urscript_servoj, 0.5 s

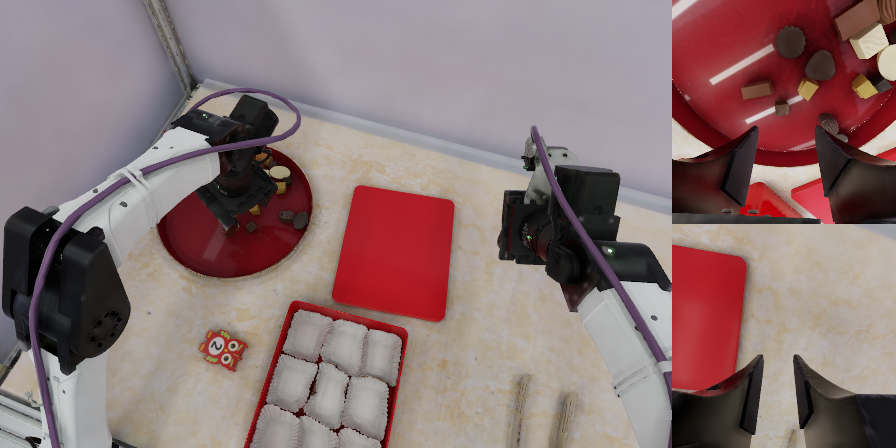R joints 16 118 103 -32 2 -2, 519 -165 139, 64 17 -75, 29 -96 3, 32. L joints -6 126 108 -62 -18 -67, 458 281 70, 18 29 -94, 89 -46 3, 59. Camera 152 1 750, 43 15 -89, 33 -94 0
servoj([0.2789, 2.0646, 1.7973, -0.5633, 0.0268, -0.0398]) # right
rq_move(164) # right
servoj([-0.1048, 2.2030, 1.8924, -1.0880, -0.3096, -1.1736]) # left
rq_move(85) # left

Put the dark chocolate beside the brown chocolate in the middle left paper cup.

servoj([0.2482, 2.1229, 1.8857, -0.6159, -0.0828, -0.1342]) # right
servoj([-0.1081, 2.2204, 1.9061, -1.1242, -0.3186, -1.1851]) # left
